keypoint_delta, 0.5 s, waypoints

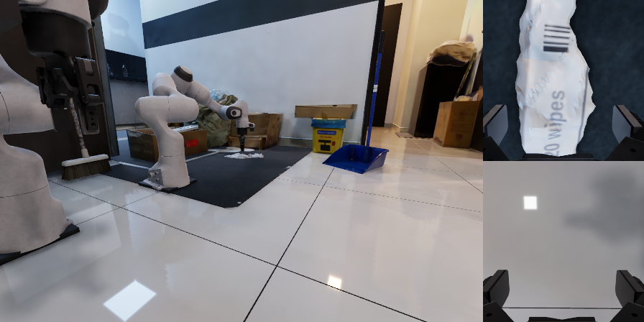R -271 31 353, 1 100 0, -87 0 49, 85. L 5 281 1513, 0 100 0, 6 0 -100, 81. Camera 347, 0 24 97, 100 0 0

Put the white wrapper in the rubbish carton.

L507548507501501496500501505
